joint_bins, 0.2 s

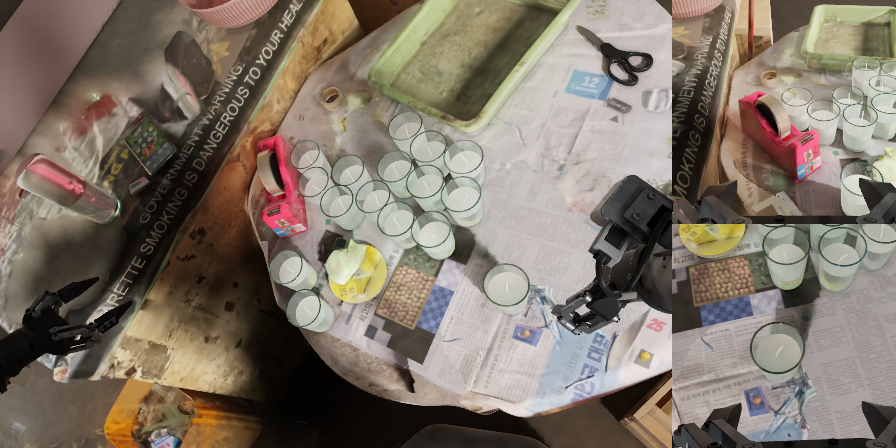R joints -85 -19 42 128 79 -41 -22, 355 -202 218, 24 38 -89, 84 -55 -1, 89. L joints 134 -53 -112 -124 -51 33 49, 297 446 311, 75 -30 -59, -39 -92 -2, 90. Camera 160 -177 851, 37 40 -84, 13 -91 -38

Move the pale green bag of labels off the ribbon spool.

201 122 68 121 104 143 76 254 128 128 128 128 128 128 128 255
